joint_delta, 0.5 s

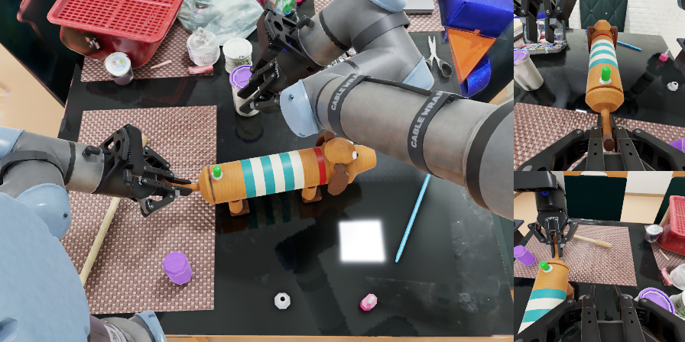R joints -60 -113 -107 -31 129 -60, 530 35 154, -8 68 -73, 99 12 0, 31. L joints -62 -87 -144 -57 45 115, 385 149 84, 15 -73 -67, -98 -19 0, 15. Camera 1 -7 854, 48 3 -88, 1 -100 -2

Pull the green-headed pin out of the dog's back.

R525552310715610542499 L500500500500500500485
